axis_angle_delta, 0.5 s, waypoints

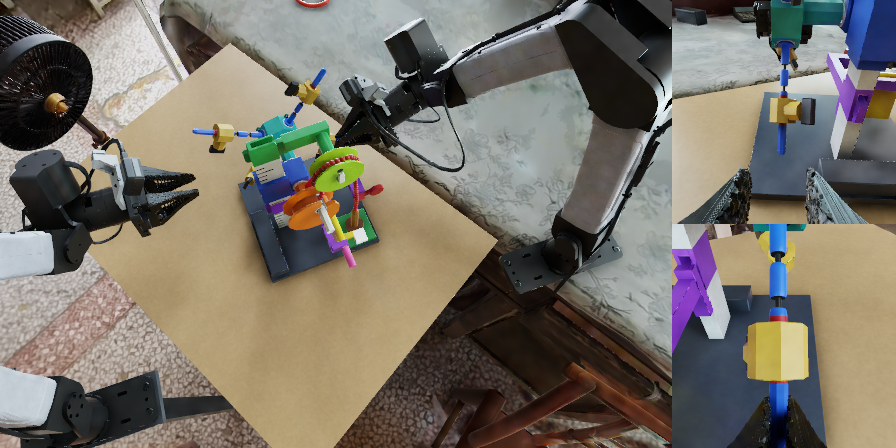R 298 -104 88, -8 92 -38, 100 7 -3, 8. L 281 156 117, 7 -98 -17, -100 -7 2, 29. Camera -83 15 709, 36 -10 -93, -32 -95 -2

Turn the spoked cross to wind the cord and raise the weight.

right position: -0.2 2.5 -2.6; rotation: 0.91 -0.08 -0.40 4.1; gripper: 0.5
left rotation: 0.66 -0.29 0.69 0.7; gripper: 3.0
